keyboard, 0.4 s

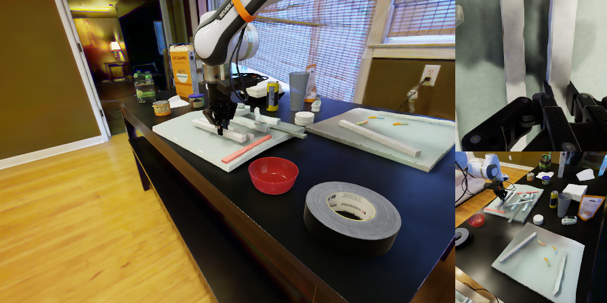R -33 279 706, 2 100 -2, -75 0 -66, 18. Camera 337, -3 46 89, 100 6 0

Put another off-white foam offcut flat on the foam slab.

> z12
